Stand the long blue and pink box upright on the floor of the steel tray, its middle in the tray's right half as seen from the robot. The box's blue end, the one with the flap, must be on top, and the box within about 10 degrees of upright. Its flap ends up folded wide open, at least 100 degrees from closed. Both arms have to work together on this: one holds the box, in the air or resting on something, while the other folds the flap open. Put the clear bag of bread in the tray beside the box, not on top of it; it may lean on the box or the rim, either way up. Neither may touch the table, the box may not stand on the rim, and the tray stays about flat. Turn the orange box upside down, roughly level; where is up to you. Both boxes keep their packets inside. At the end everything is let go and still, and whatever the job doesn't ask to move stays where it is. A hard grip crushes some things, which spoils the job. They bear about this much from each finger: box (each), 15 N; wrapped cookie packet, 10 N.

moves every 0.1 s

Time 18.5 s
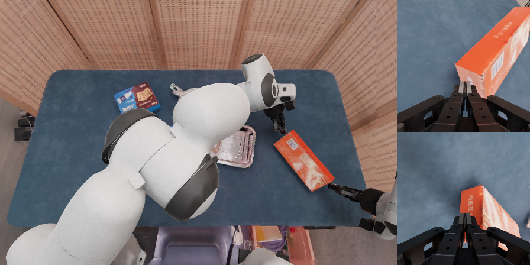C570 R624692268471585544408463511001e577547212 L590694322553574458467472410001e487591269

R505494506510493486499 L508493502511508487499
R505498506509493486499 L508495502512508487499
R505500506509492486499 L508498502511507486499
R506501507509492485499 L507500502512507487499
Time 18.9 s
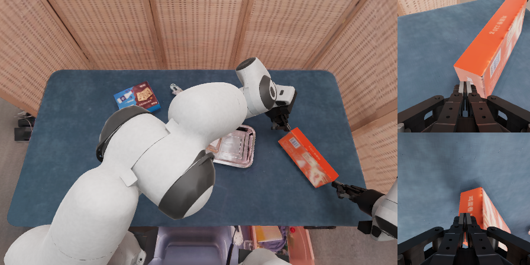C570 R627691270484584552401483496001e575547210 L593692323562570464453496412001e485590270

R505500506509493485499 L507499502512508487499
R505501506508493485499 L509498502512507488499
R505500507508492485499 L508498503512507487499
R506500507508493484499 L508500503513507488499
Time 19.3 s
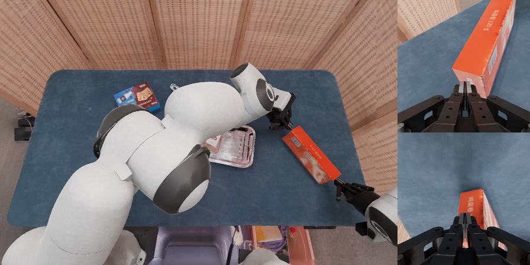C570 R630691272496580560402507484001e574547211 L596692325570564469445522419001e483590271

R506500506508493484499 L508499502513507488499
R506500506507493484499 L509498502513506488499
R506500507507493484499 L508499502513506487499
R506501507507493483499 L507501502514507488499
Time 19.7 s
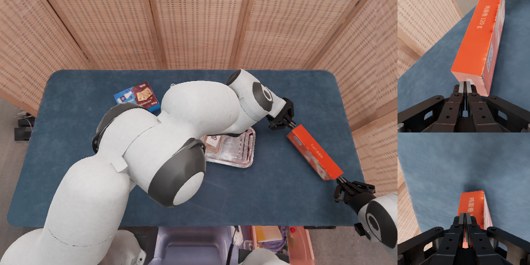C570 R632691273508573568409533476001e576547212 L598692327578557474443547432001e481592274

R505502506507493483499 L507501502514506488499
R503505504506494484499 L507503501514505488499
R503507504507494483499 L505506500514505488499
R492506497506497488499 L494506493509503491499
